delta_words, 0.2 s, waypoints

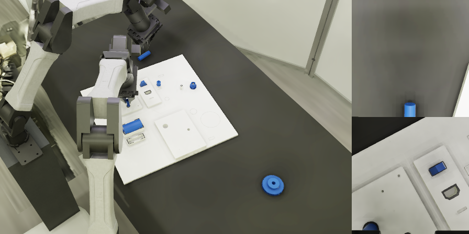R -149 1043 811, 2 91 41, 100 -1 -4, 9. L -113 1048 1051, 27 93 25, 69 0 -73, 25. Camera 1098, 0 81 58, 100 0 0

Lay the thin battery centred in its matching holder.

R left 2 down 6 tipnear 1 close 9 L right 2 down 32 tipnear 1 tipleft 1 close 1
